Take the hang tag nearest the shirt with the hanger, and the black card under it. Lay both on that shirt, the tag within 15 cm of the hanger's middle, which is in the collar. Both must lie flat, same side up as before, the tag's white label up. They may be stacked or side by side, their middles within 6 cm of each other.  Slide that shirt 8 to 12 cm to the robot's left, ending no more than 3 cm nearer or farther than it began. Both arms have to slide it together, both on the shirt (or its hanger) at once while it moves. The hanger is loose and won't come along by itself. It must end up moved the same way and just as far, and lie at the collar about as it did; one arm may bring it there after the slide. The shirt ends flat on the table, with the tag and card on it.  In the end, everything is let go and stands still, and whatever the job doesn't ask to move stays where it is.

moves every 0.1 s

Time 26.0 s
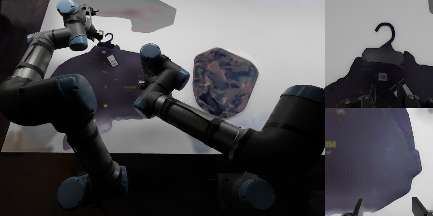C570 R487713347500600500600500500070 L402712428501595531600500495034

L499498500
hold
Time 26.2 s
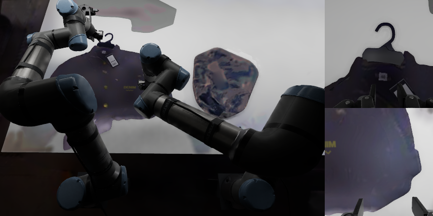C570 R487712347500600500600500500070 L402711428501595531600500495034

hold
hold
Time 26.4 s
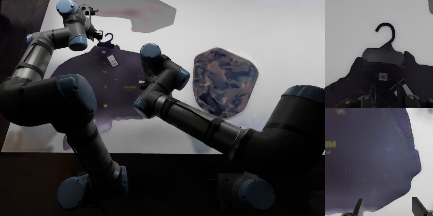C570 R487712347500600500600500500070 L402711428501595531600500495034

hold
hold
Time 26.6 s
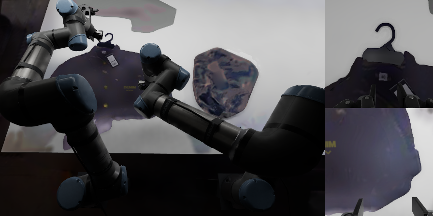C570 R487712347500600500600500500070 L402711428501595531600500495034

hold
hold
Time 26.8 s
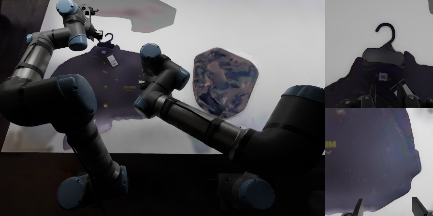C570 R487712347500600500600500500070 L402711428501595531600500495034

hold
hold
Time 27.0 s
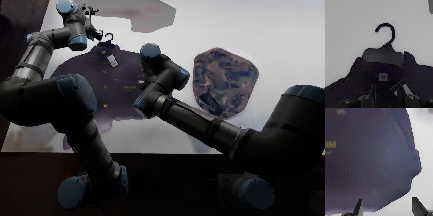C570 R486712347500600500600500500070 L402711428501595531600500495034

hold
hold
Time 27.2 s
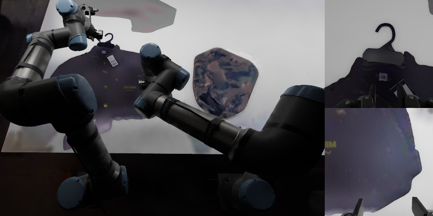C570 R486712347500600500600500500070 L402711428501595531600500495034

hold
hold
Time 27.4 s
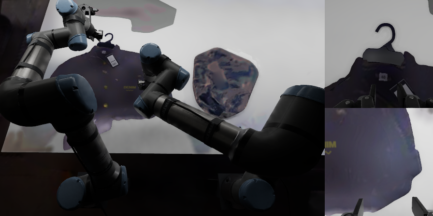C570 R486712347500600500600500500070 L402711428501595531600500495034

done
